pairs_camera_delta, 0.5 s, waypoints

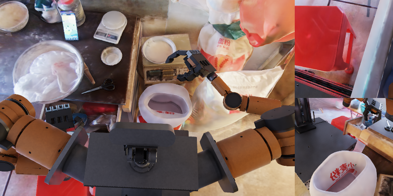R 139 -129 1190, -76 53 38, 16 71 -68, 88, tips -96 -66 156, -130 -157 152, -107 -177 149, -37 -90 43, -18 -109 36. L -428 128 1323, 3 44 90, -81 -51 27, 70, tips -97 70 153, -117 142 154, -93 161 152, -36 90 43, -18 109 35. Camera 1214, 1 -35 -94

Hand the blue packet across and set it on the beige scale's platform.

R: position x=+0 y=+0 z=+0 rotation rx=+0.1 ry=+0.4 rz=+0.3 grip=-1 thumb thumb_x=+0 thumb_y=+0 thumb_z=+0 index index_x=+0 index_y=+0 index_z=+0 ring ring_x=+0 ring_y=+0 ring_z=+0 little little_x=+0 little_y=+0 little_z=+0 | L: position x=+46 y=+13 z=-3 rotation rx=-3.5 ry=-0.1 rz=-3.9 grip=+4 thumb thumb_x=+0 thumb_y=+0 thumb_z=+0 index index_x=-5 index_y=+5 index_z=-1 middle middle_x=-4 middle_y=+5 middle_z=+0 ring ring_x=+0 ring_y=+0 ring_z=+0 little little_x=+0 little_y=+0 little_z=+0
